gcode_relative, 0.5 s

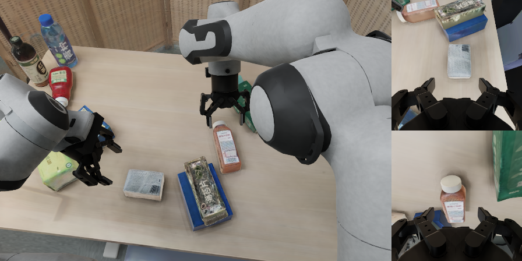R 506 -29 75, -53 -12 -84, 23 -97 0, 85. L 317 252 107, 0 -50 -87, -100 1 0, 85. Camera -3 -4 812, 54 7 -84, 12 -99 0

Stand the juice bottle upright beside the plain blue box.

T1 G91 G1 X0.2 Y-0.1 Z0.7
T2 G91 G1 X0.6 Y0.0 Z0.0 A0.0 B0.0 C0.0 S84.9
